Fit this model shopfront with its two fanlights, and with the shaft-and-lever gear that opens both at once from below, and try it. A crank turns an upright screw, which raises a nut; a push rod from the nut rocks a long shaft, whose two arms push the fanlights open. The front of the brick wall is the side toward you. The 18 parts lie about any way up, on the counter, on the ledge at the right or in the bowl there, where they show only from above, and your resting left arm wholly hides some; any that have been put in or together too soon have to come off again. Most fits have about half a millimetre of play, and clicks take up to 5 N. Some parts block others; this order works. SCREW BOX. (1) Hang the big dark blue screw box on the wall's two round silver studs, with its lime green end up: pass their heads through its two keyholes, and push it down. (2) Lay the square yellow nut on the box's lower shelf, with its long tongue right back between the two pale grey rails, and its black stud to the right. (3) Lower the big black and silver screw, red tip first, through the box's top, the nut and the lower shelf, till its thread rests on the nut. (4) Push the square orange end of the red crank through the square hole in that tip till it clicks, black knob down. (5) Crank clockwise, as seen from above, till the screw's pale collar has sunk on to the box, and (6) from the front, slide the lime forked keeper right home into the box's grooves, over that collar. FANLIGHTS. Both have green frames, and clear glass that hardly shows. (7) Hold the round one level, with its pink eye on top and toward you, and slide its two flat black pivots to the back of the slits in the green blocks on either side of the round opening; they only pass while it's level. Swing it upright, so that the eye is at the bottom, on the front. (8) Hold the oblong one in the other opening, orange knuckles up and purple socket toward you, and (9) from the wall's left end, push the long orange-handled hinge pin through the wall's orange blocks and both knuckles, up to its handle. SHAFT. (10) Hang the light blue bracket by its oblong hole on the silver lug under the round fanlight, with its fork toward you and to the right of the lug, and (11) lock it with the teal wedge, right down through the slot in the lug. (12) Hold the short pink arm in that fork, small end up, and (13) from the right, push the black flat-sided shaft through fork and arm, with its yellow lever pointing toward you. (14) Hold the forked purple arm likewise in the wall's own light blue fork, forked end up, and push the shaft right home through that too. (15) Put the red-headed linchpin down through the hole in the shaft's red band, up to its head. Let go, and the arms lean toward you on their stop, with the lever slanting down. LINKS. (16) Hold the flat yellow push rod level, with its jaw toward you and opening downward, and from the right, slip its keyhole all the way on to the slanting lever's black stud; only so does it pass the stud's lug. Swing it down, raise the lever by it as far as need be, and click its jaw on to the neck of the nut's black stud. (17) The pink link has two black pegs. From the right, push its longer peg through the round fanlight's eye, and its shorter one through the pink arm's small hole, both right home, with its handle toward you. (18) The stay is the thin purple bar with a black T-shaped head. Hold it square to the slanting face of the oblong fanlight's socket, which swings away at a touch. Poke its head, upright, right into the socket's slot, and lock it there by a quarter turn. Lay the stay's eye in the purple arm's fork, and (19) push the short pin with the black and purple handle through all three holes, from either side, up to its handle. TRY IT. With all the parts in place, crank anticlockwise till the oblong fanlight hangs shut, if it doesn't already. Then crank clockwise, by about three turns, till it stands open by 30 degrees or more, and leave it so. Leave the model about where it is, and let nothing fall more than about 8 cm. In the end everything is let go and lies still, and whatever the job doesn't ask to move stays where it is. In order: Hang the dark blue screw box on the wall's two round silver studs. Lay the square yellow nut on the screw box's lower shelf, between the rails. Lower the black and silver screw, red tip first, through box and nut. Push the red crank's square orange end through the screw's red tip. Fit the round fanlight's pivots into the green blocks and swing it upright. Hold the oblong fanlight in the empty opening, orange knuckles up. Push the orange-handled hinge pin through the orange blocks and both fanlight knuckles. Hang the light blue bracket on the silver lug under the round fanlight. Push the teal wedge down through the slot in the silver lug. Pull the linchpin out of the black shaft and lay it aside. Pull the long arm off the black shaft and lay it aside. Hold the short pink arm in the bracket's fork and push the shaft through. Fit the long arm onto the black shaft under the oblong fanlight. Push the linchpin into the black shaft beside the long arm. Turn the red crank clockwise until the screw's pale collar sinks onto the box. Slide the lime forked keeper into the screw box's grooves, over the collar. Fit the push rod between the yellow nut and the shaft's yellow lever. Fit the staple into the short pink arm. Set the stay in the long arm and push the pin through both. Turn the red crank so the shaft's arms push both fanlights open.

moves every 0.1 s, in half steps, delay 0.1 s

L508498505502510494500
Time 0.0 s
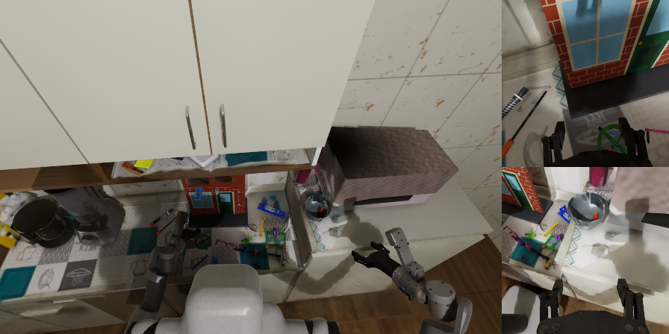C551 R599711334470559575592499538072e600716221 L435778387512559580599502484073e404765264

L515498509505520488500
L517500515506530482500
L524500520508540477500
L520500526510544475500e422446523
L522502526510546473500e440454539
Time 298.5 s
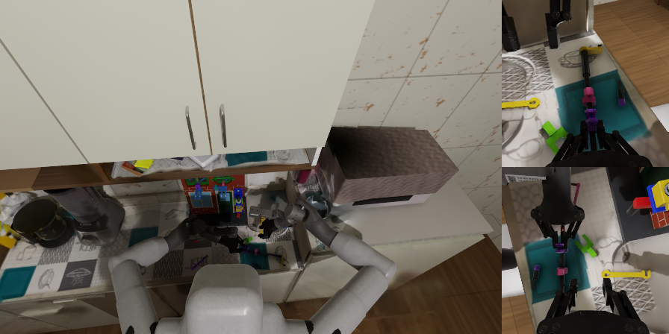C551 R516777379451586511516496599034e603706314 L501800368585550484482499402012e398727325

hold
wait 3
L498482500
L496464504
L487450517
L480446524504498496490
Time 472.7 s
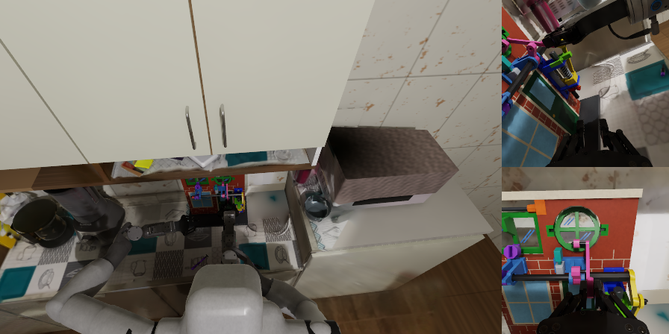C551 R480742400493495600600501507009e553764296 L448765385593521529518542411021e369717294

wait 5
R494500499
R488500499
R488500499
R490500499
R490500497
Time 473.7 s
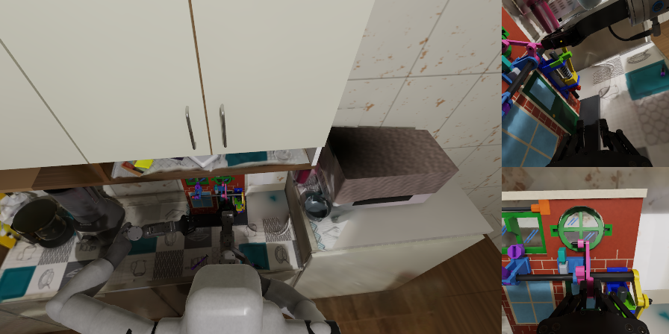C551 R478742400493495600600501507009e552764297 L448765385593521529518542411021e369717294

R492500497500498500492
R494500498
R494500498
R494500498
R494500498
R494500498
R494500498
R494500498
R496500498
R496500498
R496500498
R496500498
R496500498
R496500498
R496500498
R496500498
R498500500
R500500500
R500500500500500500514
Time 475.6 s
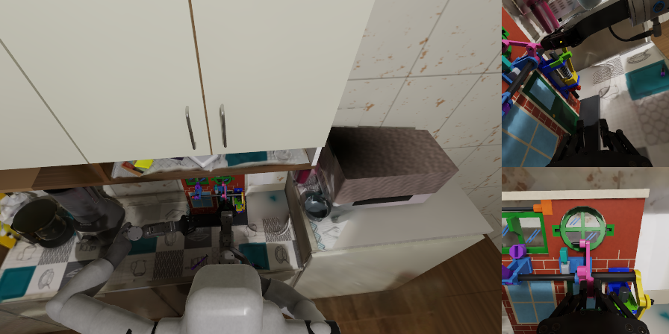C551 R478742400493495600600501507009e552764297 L448765385593521529518542411021e369717294

R500500498500500500510
R502500498500500500507
R508500501
R508500495
R509500489
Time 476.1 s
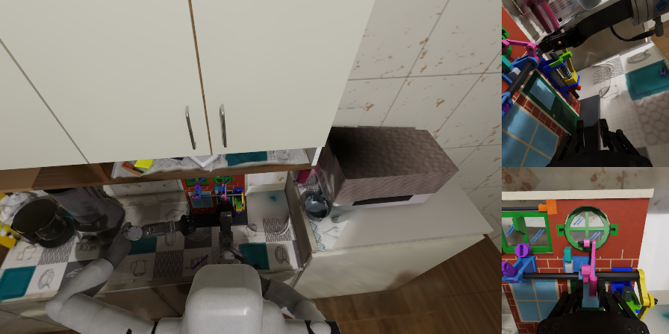C551 R477742399491495600600501509018e552764296 L448765385593521529518542411021e369717294

R510502481
R510504475
R510504473
R512504473
R511502487
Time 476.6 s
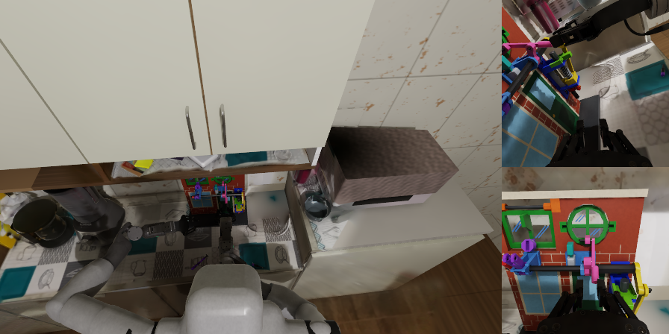C551 R477742392491495599600501509018e554765294 L448765385593521529518542411021e369717294

R510502499
R510500503
R510500503
R510500503
R508500503
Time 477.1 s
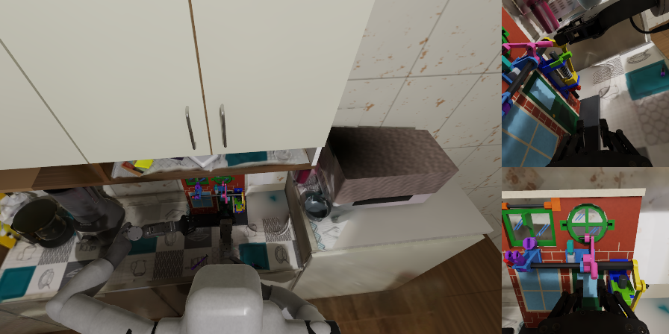C551 R478742392492495600600501508018e554765293 L448765385593521529518542411021e369717294

R506500502
hold
hold
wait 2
R524514502493498493500
R548526504485496487500
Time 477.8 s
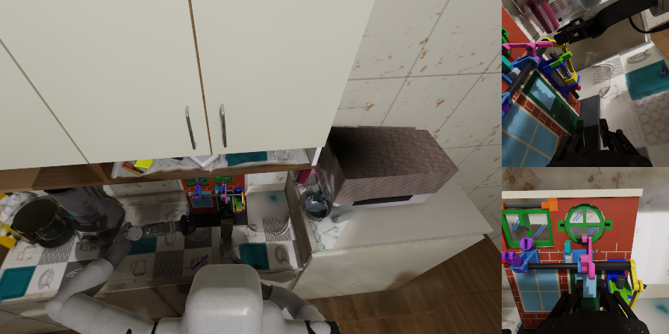C551 R480743392491498600600499509018e558764292 L448765385593521529518542411021e369717294

R584538509474492478500
R607546511464488471500
R627544513462488469500
R629546513463488467500
R629548515465488467500
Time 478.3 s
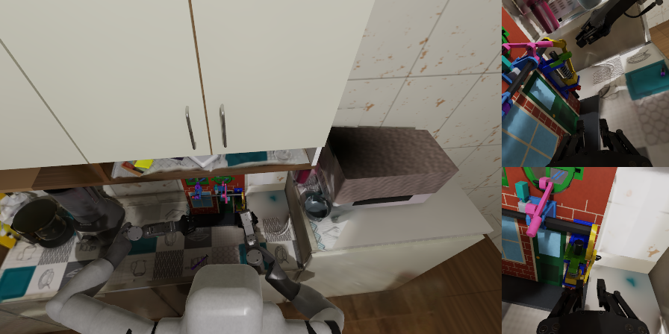C551 R503757394485530594596481522018e577759290 L448765385593521529518542411021e369717294

R627546517464488469500
R613542516468490473500
R599538516474492478500
R571532512481494484500
R551520510487498487500
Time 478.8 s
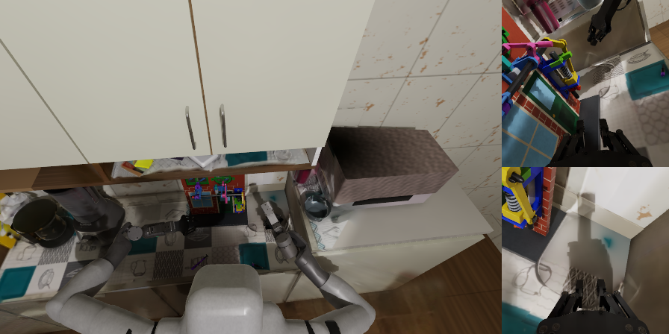C551 R532771397486561578585467540018e597745291 L448765385593521529518542411021e369717294

R522512504493498493500e521470512
R504502502e513480507
hold
hold
hold
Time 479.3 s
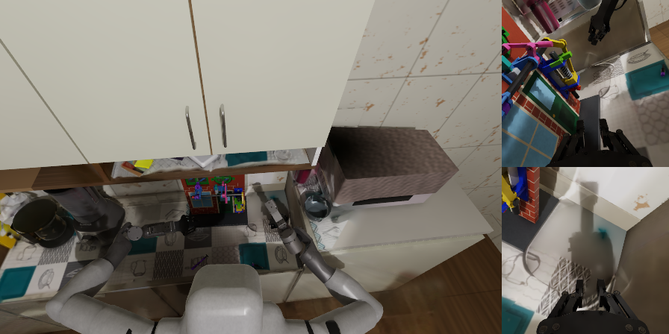C551 R535772397488564576584466542018e600740292 L448765385593521529518542411021e369717294

L523510492497502510507
L544522484494504518507
L573536464491508529505
L590556451486510543500
L602558436484514547500
L602560432484514547500
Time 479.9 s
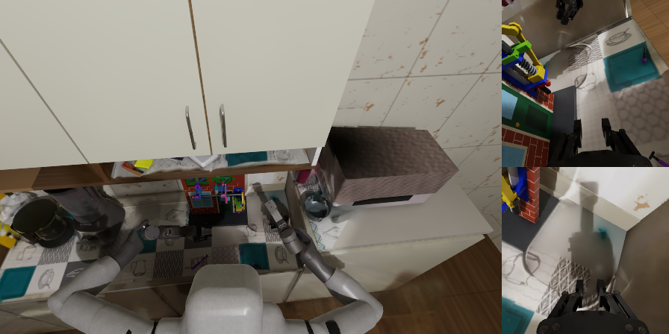C551 R535772397488564576584466542018e600740293 L465779376582554520500535406028e372717299

L601560426484514547500
L601558422484514549500
L607548423486514545500e579534591
L615540425486514543500e604536599
L622528432487512539500
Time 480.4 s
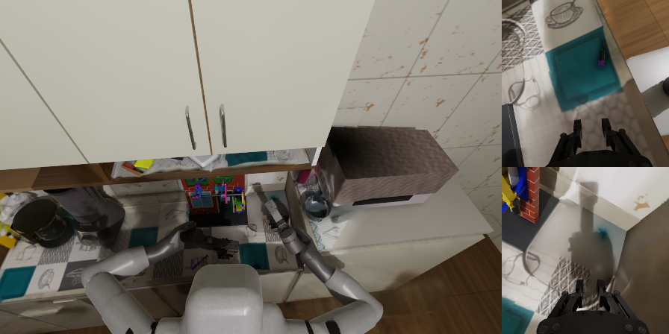C551 R535772397488564576584466542018e600740293 L487793359554584505481518403028e385721315

L625520444489512537500
L611512471491510535500
L597506492491508531500
L558514505496504518500
L526528504501500506500
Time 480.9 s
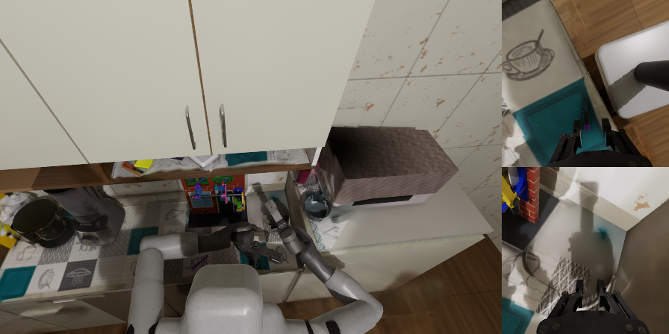C551 R535772397488564576584466542018e600740293 L516798350526596492470500405028e421722336

L502524502
L500510498
hold
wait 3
L502514498500500502500
L504526496
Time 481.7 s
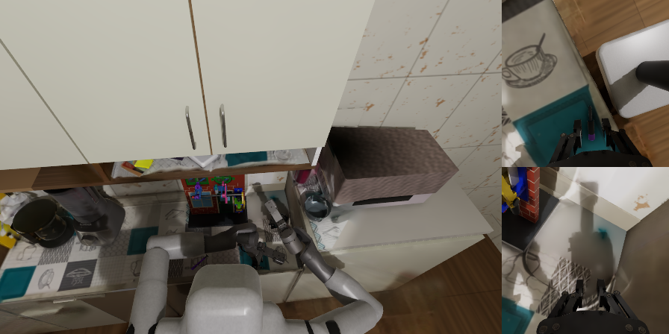C551 R535772397488564576584466542018e600740293 L517802350524597493471500404028e426723337

L504532496500502502500
L504532496
L504526496500500502485
L504520496500500502485
L502512500500500500477
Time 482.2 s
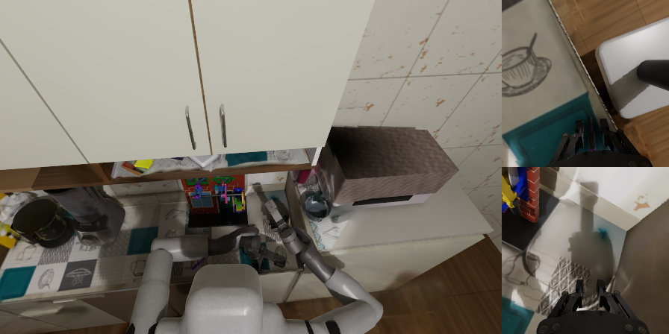C551 R535772397488564576584466542018e600740293 L518808349523597493470500405015e428726336

L500508500500500500485
L500506500500498500495
L498504500
L498504500e502494502
L498504500e502492502
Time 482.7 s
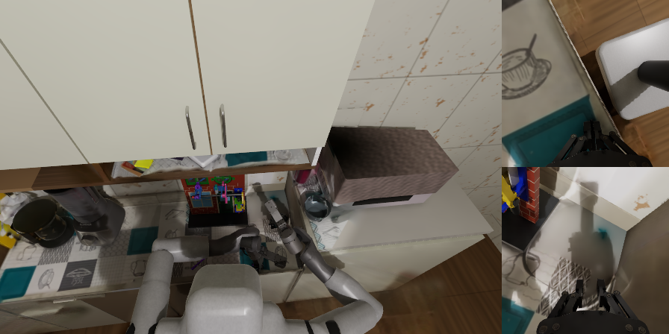C551 R535772397488564576584466542018e600740293 L518809349523597493471500404004e429727336

L496504500
L496504500
L496504500
L498504500
L498504500
L496504500
L496504500
L496504500
L498504500
L498504500
L496504500
L496488500
L498472500
L498458502502498496497
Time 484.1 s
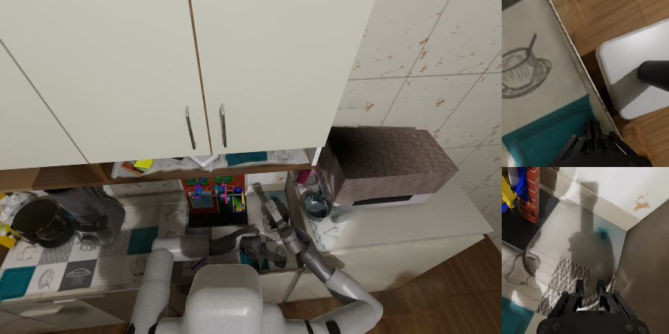C551 R535772397488564576584466542018e600740293 L518807349523597493471500404004e426726336

L498452504505494490497
L490458503510484477497
L486464503513476467497
L474468498509472461497
L472460500510472457497
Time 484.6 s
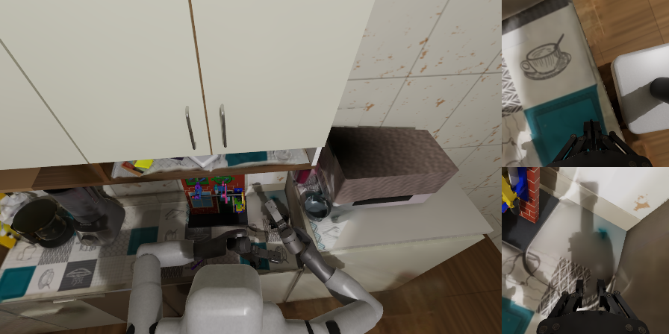C551 R535772397488564576584466542018e600740293 L515797352543590508488515402004e411731328

L464456503508470456497e391542411
L459454505508470454497e398526403
L453450512508470454497
L449452508504472456497
L447448512502472456497
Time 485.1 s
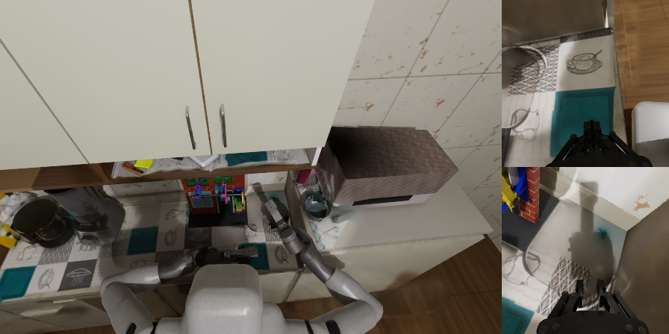C551 R535772397488564576584466542018e600740293 L505784355571564530522520405004e386738304

L445448513502474454497
L442446517500474454497
L440448517498476456497
L442446519498478454497
L442446519496478453497
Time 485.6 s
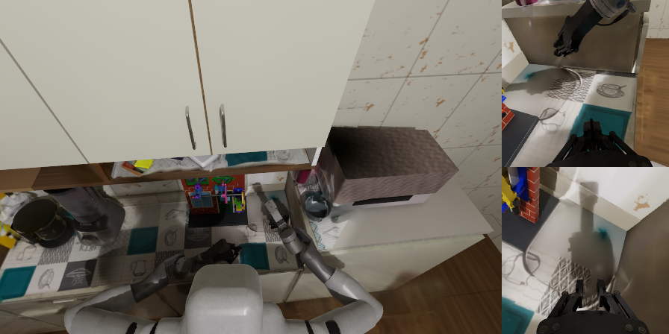C551 R535772397488564576584466542018e600740293 L494770359583532546546506412004e373733286

L440450521494480453497
L442450521494484451497
L444454521494486451497
L444454521494486453497
L444456521494488451497e504514478
